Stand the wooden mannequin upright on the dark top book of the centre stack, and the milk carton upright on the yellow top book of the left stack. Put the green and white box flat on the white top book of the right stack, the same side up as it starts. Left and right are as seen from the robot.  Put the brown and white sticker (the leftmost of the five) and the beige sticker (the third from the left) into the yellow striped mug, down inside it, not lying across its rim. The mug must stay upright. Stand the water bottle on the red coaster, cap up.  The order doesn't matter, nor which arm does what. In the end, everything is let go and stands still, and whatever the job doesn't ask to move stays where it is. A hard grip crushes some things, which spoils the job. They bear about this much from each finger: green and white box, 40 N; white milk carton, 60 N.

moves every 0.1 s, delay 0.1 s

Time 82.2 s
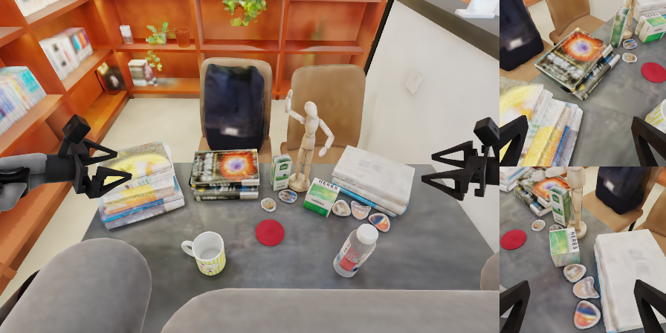C546 R604603349434550556565500576089e610584235 L429604351567550555564500423089e421585237

B519497500
B519497500
B519497500
B519498500
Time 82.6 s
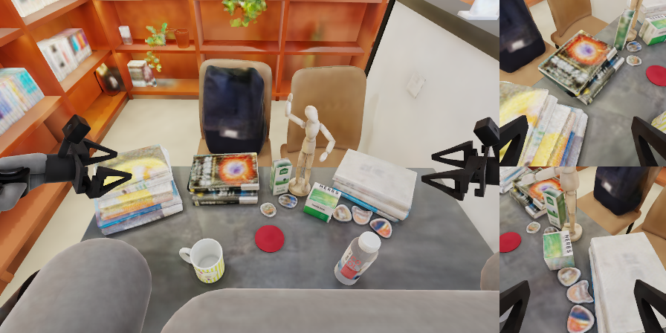C546 R605604348434550556565500576089e611585234 L429605350567550555564500423089e422586236

B519498500
B519498500
B519497500
B519497500
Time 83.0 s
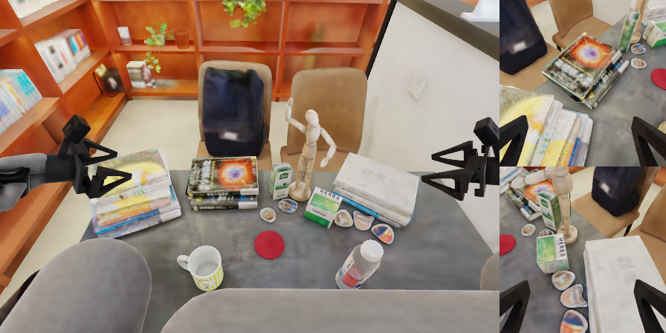C546 R603602349434550556565500576089e609583235 L427603351567550555564500423089e420584237

B514498500
B509499500
hold
hold
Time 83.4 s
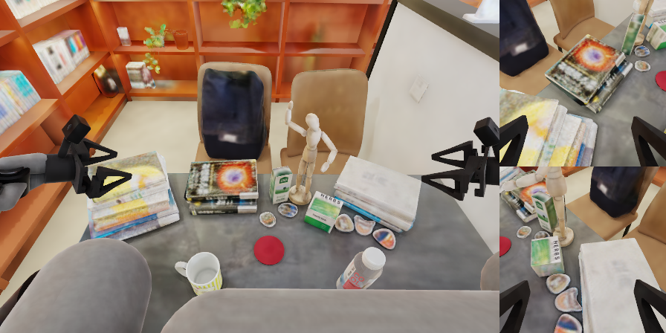C546 R605603351433550555564500577089e612584237 L430604351566550556564500423089e423585237

hold
hold
L508502502500501500478
L516505504500503500478
L530510508500505500490
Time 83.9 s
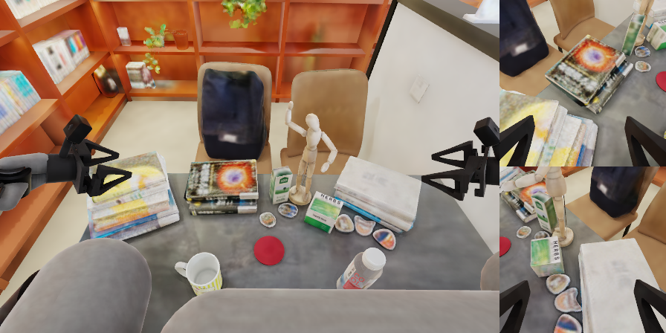C546 R605602351433550555564500577089e612584237 L431604352567550555564499423072e423585238

L537512511501505501500
L547513513501507501500
L552515515501508500500
L555516516502508500500
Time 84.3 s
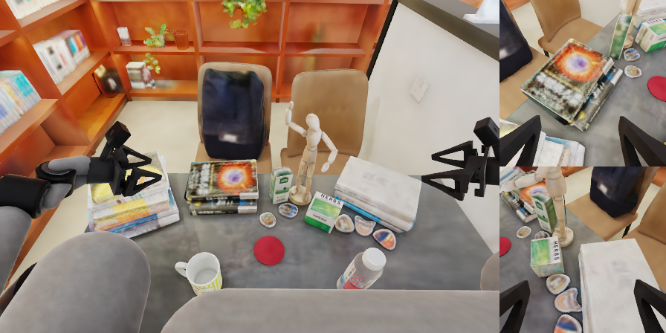C546 R605603351433550555564500577089e612584237 L449612356572550549557497418067e423586242

L553514518503508501500
L553513518503508500500
L552513519502507500500
L552514520502507500500
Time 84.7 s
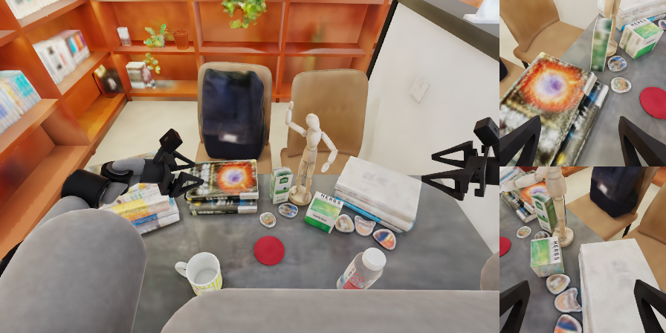C546 R605602351433550555564500577089e612584237 L472621361578550539546498411067e425587252

L554513520503507499500
L553513521503507499500
L554514519502507499500
L548511517502506499500
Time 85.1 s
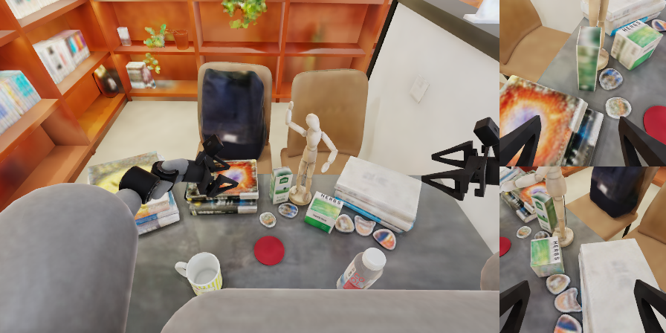C546 R605602351433550555564500577089e612584237 L494630367581549531536499407067e434591264

L543508515502506499500
L534506512501505499500
L528504509501504499500
L518502506501503500500
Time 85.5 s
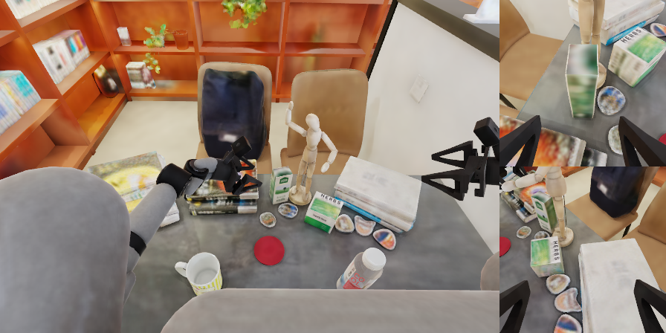C546 R605602351433550555564500577089e612584237 L510635372584548526530500405067e444593273

L512502503
L506500501
L503500500
hold
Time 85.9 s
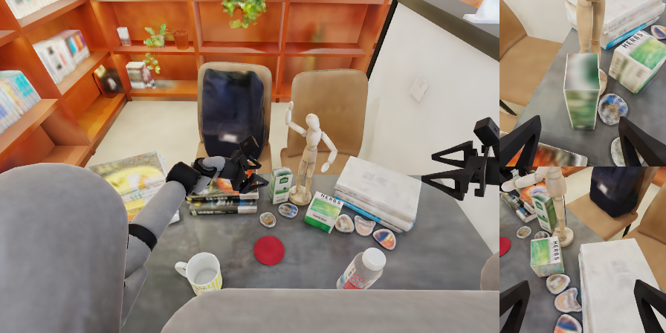C546 R605602351433550555564500577089e612584237 L514636373584548525528500404067e447594276

hold
hold
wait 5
L509502501500501499500
L517506503
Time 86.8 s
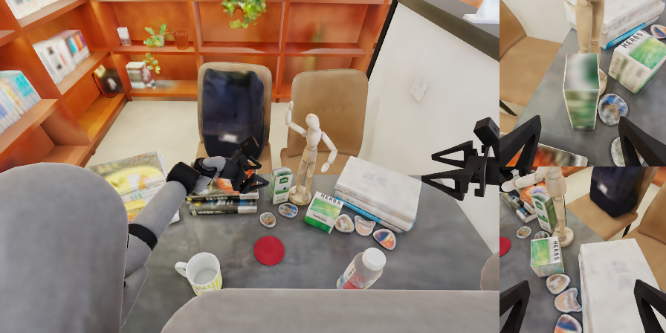C546 R605602351433550555564500577089e612584237 L515636374584548524528500404067e448594277

L525509504
L527509507
L525509509
L524508509
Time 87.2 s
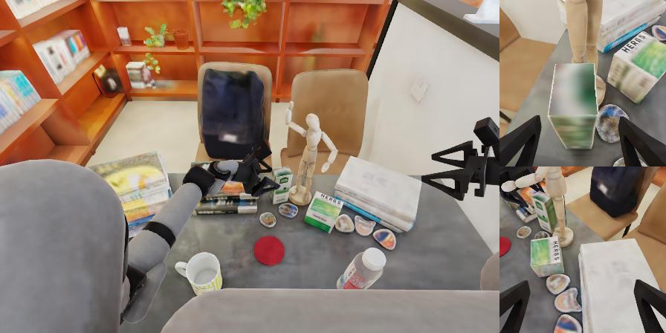C546 R605602351433550555564500577089e612584237 L524641374585548523526499403067e454595280

L517505507
L511502505
L504500504500500500495
L500499503500499500495
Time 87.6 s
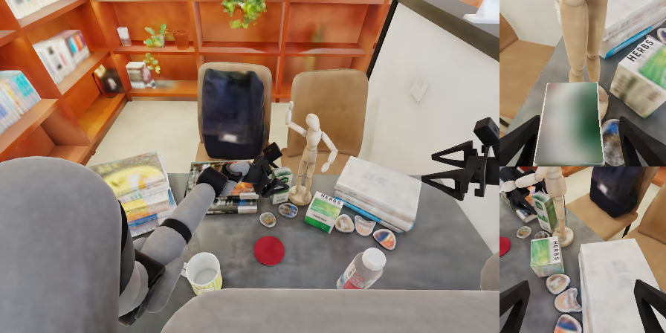C546 R605602351433550555564500577089e612584237 L530644376585547523526499403066e459595283

L499498502501499500490
L499498501501499500490
L499498501500499500490
L499498502500499500490
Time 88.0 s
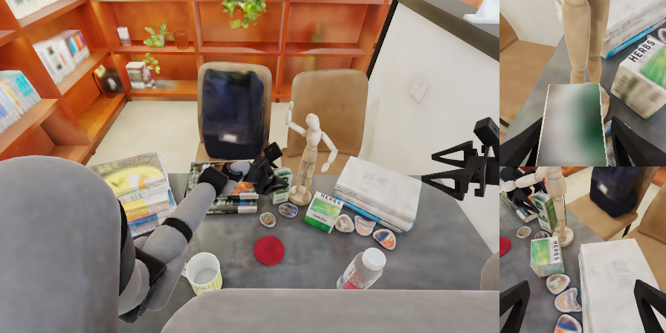C546 R605602351433550555564500577089e612584237 L530644377585547523526499403052e460595283

L499499501500500500490
L499499501500500500490
L499500500500500500490
L499500500500500500490
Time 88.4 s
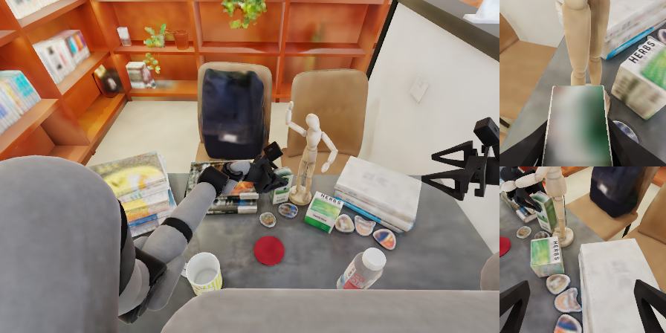C546 R605602351433550555564500577089e612584237 L530644377585547523526500403039e460595283

L500500500500500500490
L500499500500500500490
L500500500500500500495
L500500500500500500495
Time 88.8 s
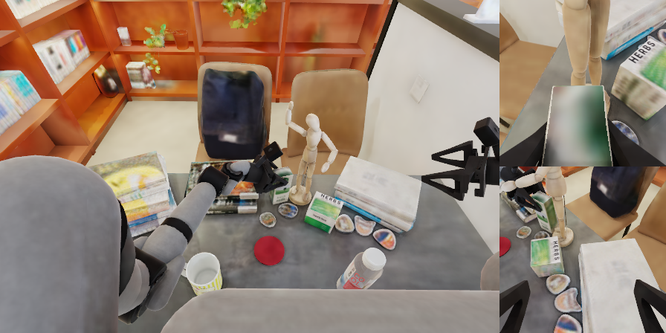C546 R605602351433550555564500577089e612584237 L530644377585547523526500403037e460595283

L500500500500500500495
L500500500500500500505
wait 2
L498491500
L497483499
L492468501
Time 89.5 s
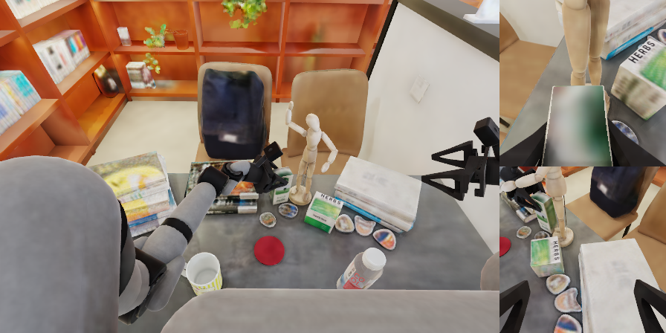C546 R605602351433550555564500577089e612584237 L530643376585548523526499404038e459595283

L488457503
L483455501501500499500
L478456502
L470452502502498499500
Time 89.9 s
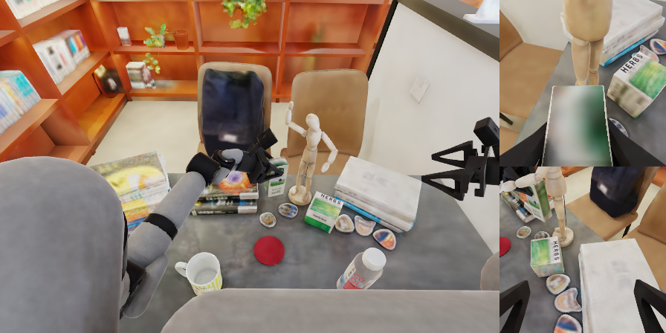C546 R605602351433550555564500577089e612584237 L524630376585548523527499404038e452593280

L464450501501497500500
L456454501501495500500
L450462501501494500500
L444477500500491500500
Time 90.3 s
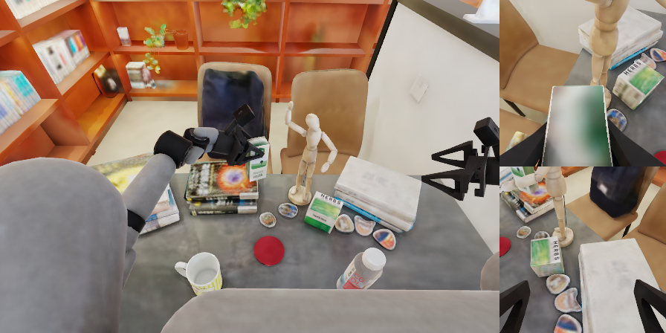C546 R605602351433550555564500577089e612584237 L508613378583547530534500406038e442590276

L442488499500490499500
L442496499500489499500
L442499499500488500500
L443497500500488500500
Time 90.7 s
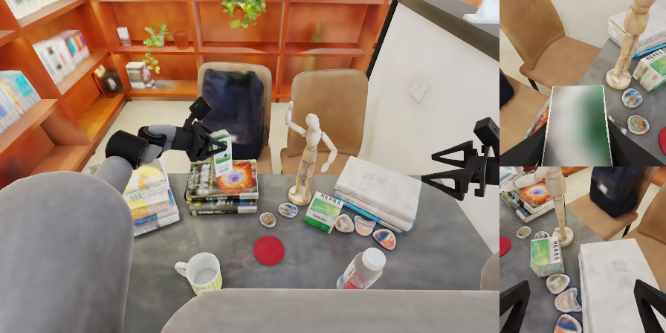C546 R605602351433550555564500577089e612584237 L482610379577548543549499413038e434589268

L442496502500488499500e488495485
L441496503501487499500
L438498503501487500500
L441498503501488500500
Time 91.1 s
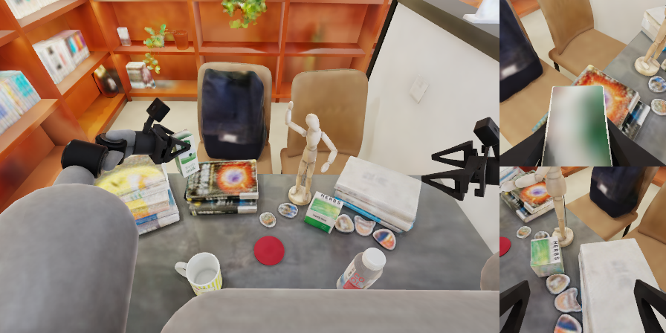C546 R605602351433550555564500577089e612584237 L456611379567548557565499424038e430588262

L442495503501488500500
L442494503501488500500
L442494504501488500500
L450493504502490499500
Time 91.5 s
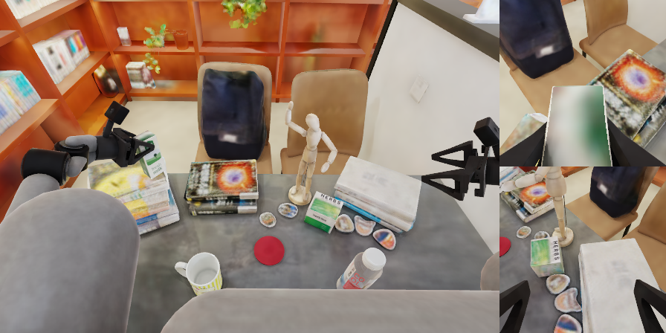C546 R605602351433550555564500577089e612584237 L431613380555549568578499438038e428588260

L456489505503491500500
L467487506503494500500
L473487506502495500500
L482487505502497500500
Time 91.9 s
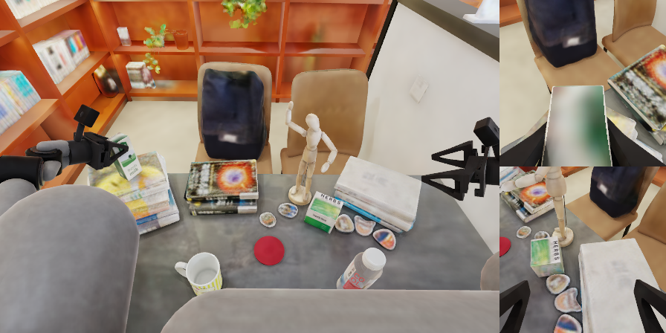C546 R605602351433550555564500577089e612584237 L414614381546549574586498448038e427586262

L489487504503498501500
L496488504
L499489504
L499490503
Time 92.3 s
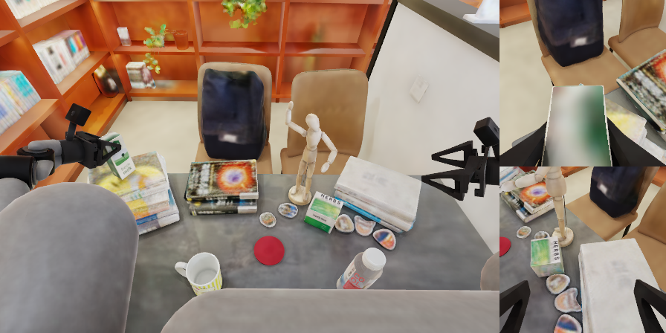C546 R605602351433550555564500577089e612584237 L410614381544549575587498451038e427585262

L500490503
L500489504
L499490503
L499491503
L500493502
L501496501
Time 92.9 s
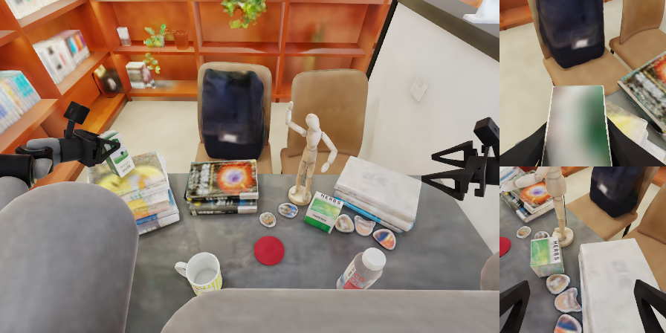C546 R605602351433550555564500577089e612584237 L409612381544548576587499451038e427585263

L501496501
L501497501
L500498500
L500498500
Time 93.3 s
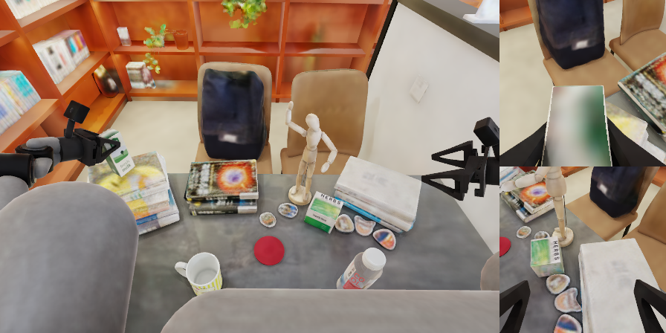C546 R605602351433550555564500577089e612584237 L410612382544548576587500451038e427585263

hold
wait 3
L500505500
L500510500
L501515500
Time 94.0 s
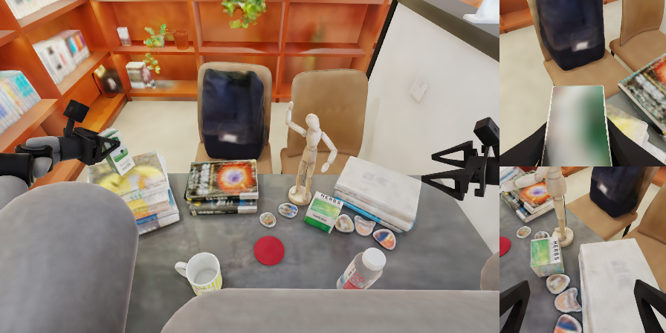C546 R605602351433550555564500577089e612584237 L409611382544547577587501450038e427585263

L500516499
L501511499
L500505500
L500503500499500500528
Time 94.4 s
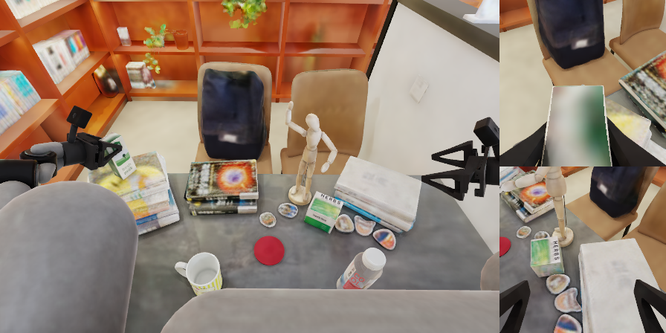C546 R605602351433550555564500577089e612584237 L410615382544547576587500450038e427585263

L500503500499500500528
L500505499499500500517
L500508497
L499508497
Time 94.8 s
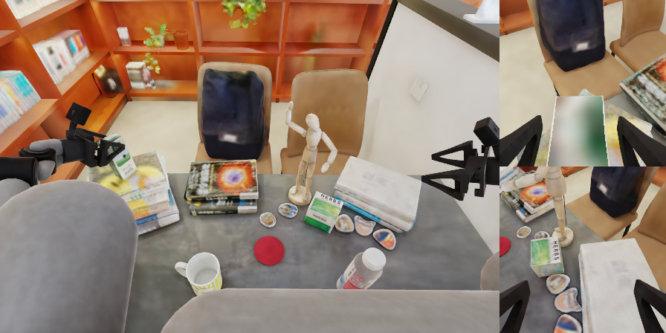C546 R605602351433550555564500577089e612584237 L409613383544546577587501450064e427585264

L500506497
L500503498
hold
hold
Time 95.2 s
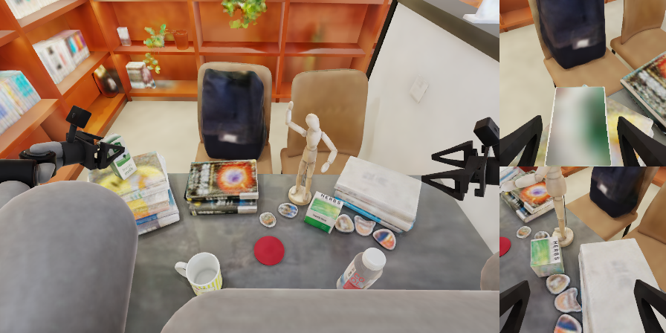C546 R605602351433550555564500577089e612584237 L409615382543547577587500450064e427585263

hold
L497494494
L493490488
L488483477
L484477470
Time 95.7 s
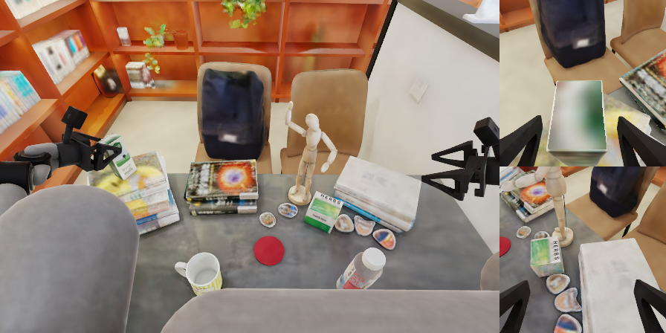C546 R605602351433550555564500577089e612584237 L406612377543547577587500451064e427586258

L498480464500502499507
L514487461501504498507
L539500467502506496500
L554511474502506494500
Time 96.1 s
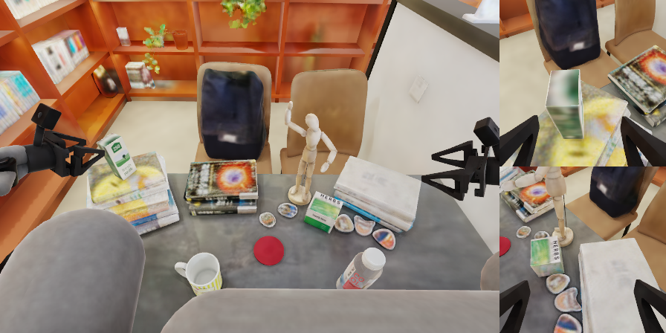C546 R605602351433550555564500577089e612584237 L407604365545545577585502448070e427589248

L564513486503507493500
L561511495504505494500
L563507503505506495500
L563505506505506495500
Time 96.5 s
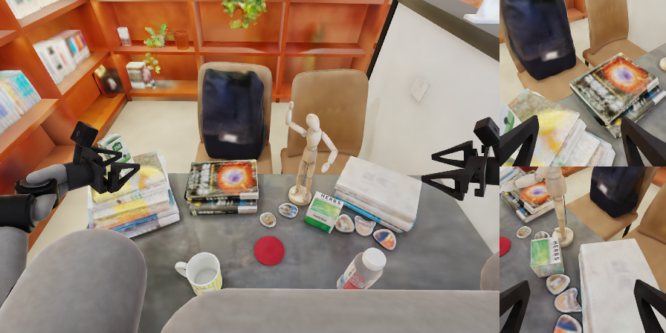C546 R605602351433550555564500577089e612584237 L432609360555538574581498441070e435596240

L561504507505505495500
L560504508505505495500
L559504508505506496500
L559503508506506496500
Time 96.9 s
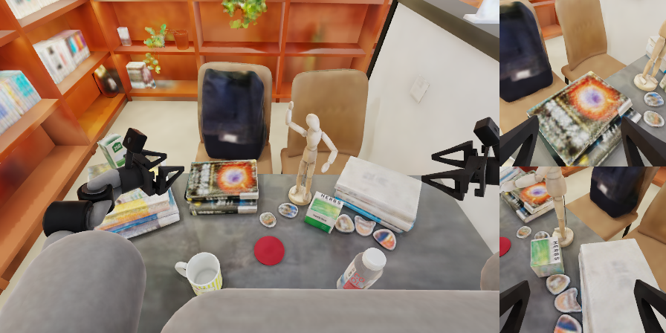C546 R605602351433550555564500577089e612584237 L462614363565528570574495433070e442602240

L559500510507505496500
L559501510506505495500
L558501510505505495500
L556503510505505496500
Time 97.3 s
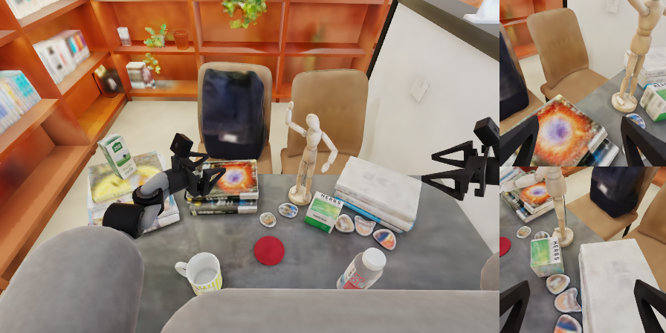C546 R605602351433550555564500577089e612584237 L484615366572519567568496427070e447604243

L558503510506505496500
L558503511505505496500
L557502511505505495500
L556501511506505495500
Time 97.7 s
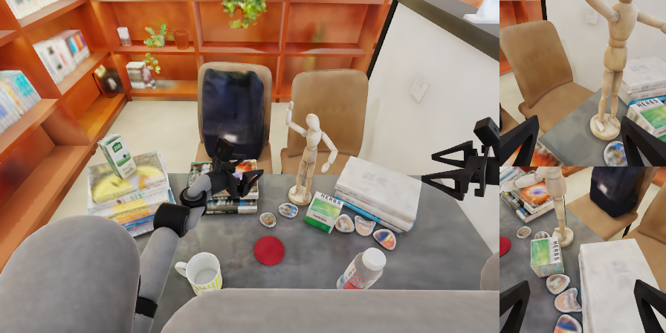C546 R605602351433550555564500577089e612584237 L512619369579510560561497421070e456607251

L550501510505504496500
L544500508504503496500
L533498508503502497500
L528499506502502498500
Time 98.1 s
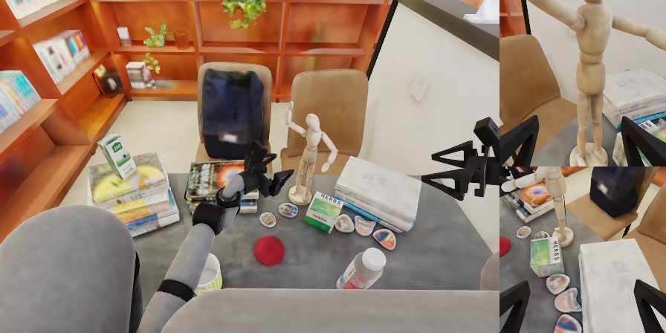C546 R605602351433550555564500577089e612584237 L529621371582503557557499418070e464608258

L517498505
L511498503502501499500
L504498502
L502499501
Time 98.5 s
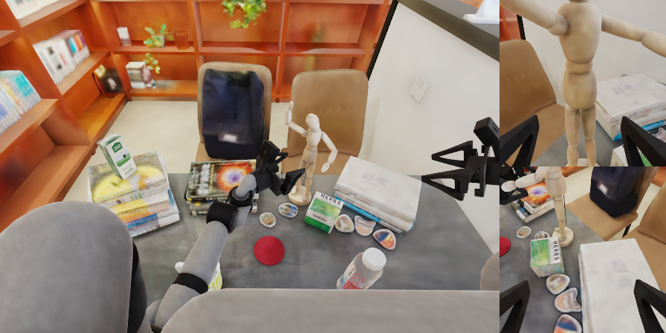C546 R605602351433550555564500577089e612584237 L535621373583501555555499417070e468608261

L501497500
L501498500
L501498500
L501498500
L501498500
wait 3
L507499504
L513499508
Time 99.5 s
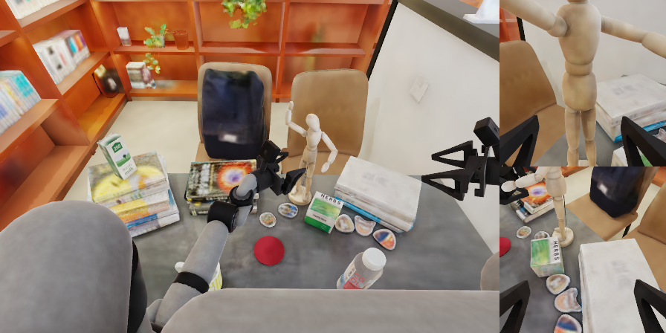C546 R605602351433550555564500577089e612584237 L536621373583500555555500417070e468608262

L519497513
L520495516
L520495515
L518495514
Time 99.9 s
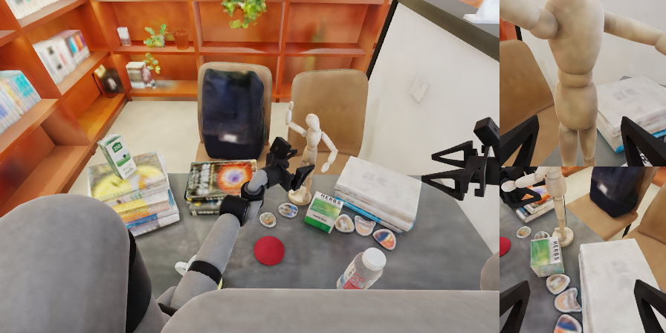C546 R605602351433550555564500577089e612584237 L544621377584501555555500416070e473606267

L512497511
L508497507
L503498504500499500494
L501499502500500500494
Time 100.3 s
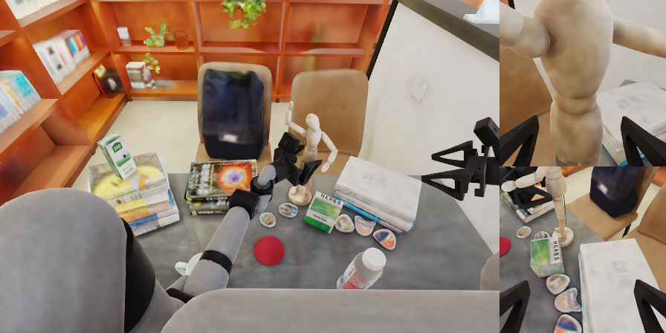C546 R605602351433550555564500577089e612584237 L548621381584500555555500416068e477605272

L499499501500500500488
L499498501500500500488
L499498501500499500488
L499499501500499500488
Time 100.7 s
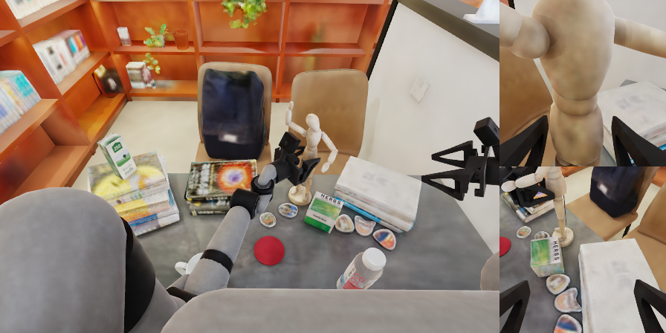C546 R605602351433550555564500577089e612584237 L548621381584500555555500416052e477605272

L499499500500500500488
L499499500500500500488
L499499500500500500488
L500499500500500500488
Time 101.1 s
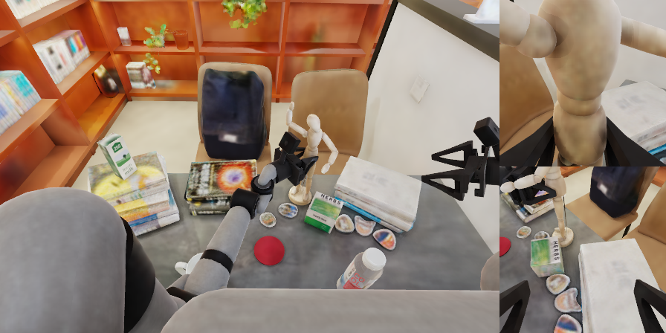C546 R605602351433550555564500577089e612584237 L548621381584500555555500416038e477605272

L500498500500500500494
L500499500500500500494
L500498500500500500494
L500499500500500500504
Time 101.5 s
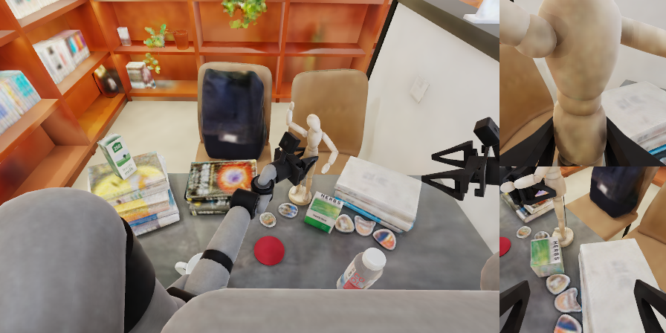C546 R605602351433550555564500577089e612584237 L548621381584500555555500416038e477605272

L500498501
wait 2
L502492503
L503485506
L499472509
L495465511
L477468508
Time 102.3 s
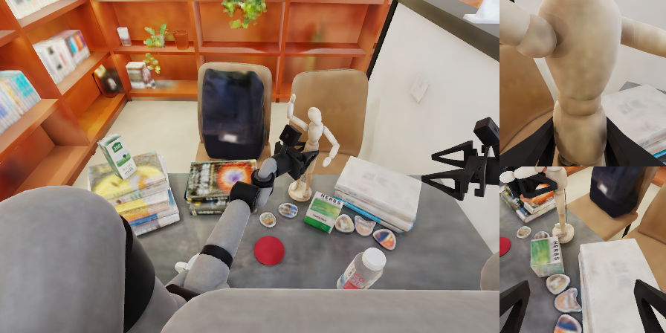C546 R605602351433550555564500577089e612584237 L548615383584501555555500416038e476604273

L461475503
L451483502
L453486500
L454488501
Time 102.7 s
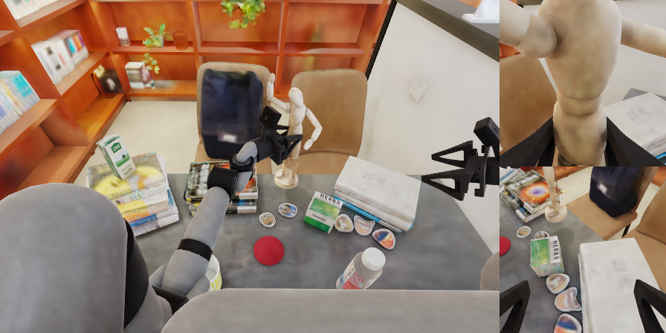C546 R605602351433550555564500577089e612584237 L533605386583500555555501417038e468604272

L453489503
L453493505
L453494506
L453497507
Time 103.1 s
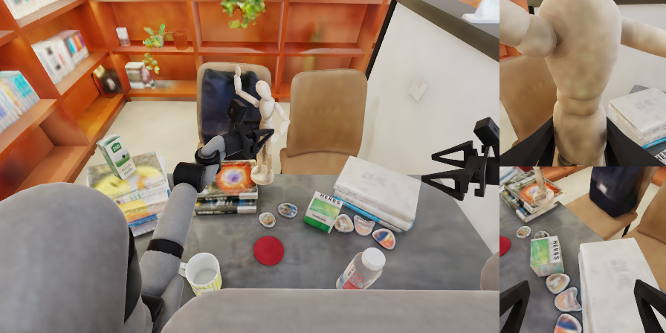C546 R605602351433550555564500577089e612584237 L514602387583500555555500417038e460603271

L453501508
L456500508
L459498507
L467496506
